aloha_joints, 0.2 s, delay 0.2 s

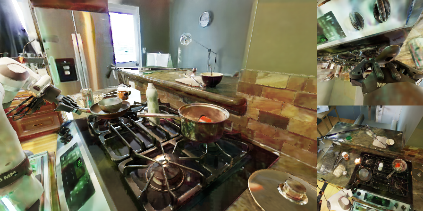R joints 5 -53 83 -167 10 148 89, 240 271 87, 70 -23 -68, 32 95 0, 30. Camera 179 -528 378, 51 78 -36, 83 -55 -1
[0.093, -0.921, 1.457, -2.917, 0.179, 2.588, 1.553, 0.34]

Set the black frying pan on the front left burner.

[0.085, -0.909, 1.456, -2.933, 0.183, 2.617, 1.550, 0.68]
